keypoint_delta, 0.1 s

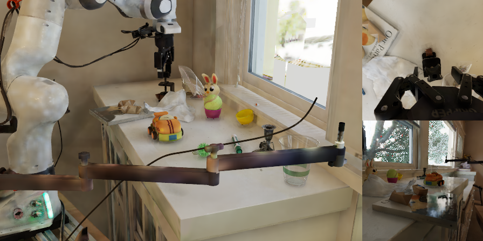R -64 412 1687, -1 100 1, 34 0 94, 75. Camera 515, 0 33 94, 100 0 0

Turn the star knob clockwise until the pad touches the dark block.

R503499497559499491447500505
